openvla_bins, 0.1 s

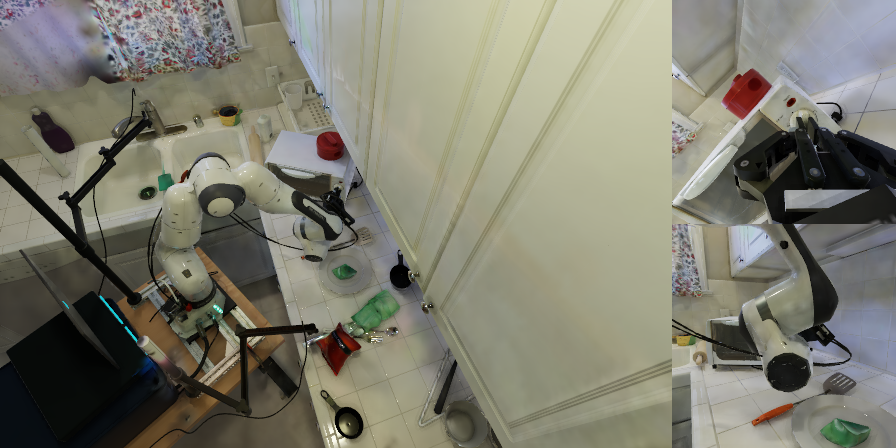R 6 -137 1525, 26 -78 58, 66 57 48, 11. Camera 1290, 0 -59 -81

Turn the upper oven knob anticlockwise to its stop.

128 128 128 121 153 109 0
